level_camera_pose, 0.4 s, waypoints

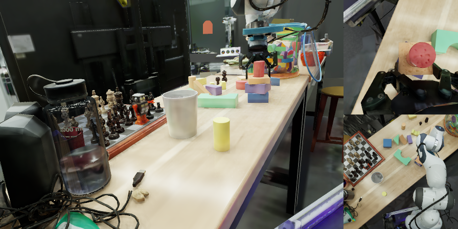R 323 178 868, -12 91 -41, -97 -1 26, 79. Camera 263, -3 32 95, 99 11 0
R581545467488591459403499526079

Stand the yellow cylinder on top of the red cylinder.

R581538469488591459403499526088
